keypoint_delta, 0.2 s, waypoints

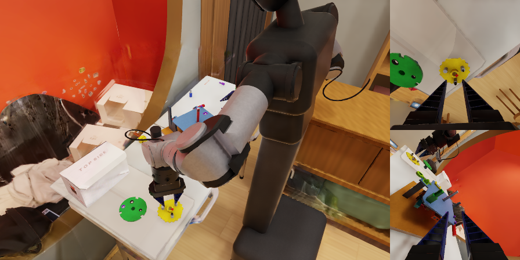R 128 774 1004, -90 -4 -43, -19 -86 48, 33. L -93 874 549, 0 100 0, 97 0 24, 40. Camera 942, 0 68 73, 100 0 0

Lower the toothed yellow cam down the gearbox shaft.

R500500500501504498499496502 L500513500505500501496500499
